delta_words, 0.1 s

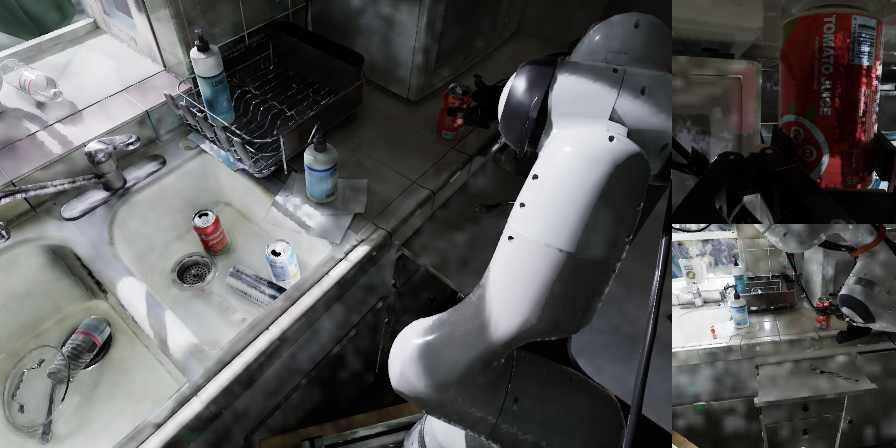R 271 623 869, -86 24 45, -47 0 -89, 61. Camera 709, -1 77 63, 100 1 0

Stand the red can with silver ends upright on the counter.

R left 1 up 1 tipaway 0 open 26
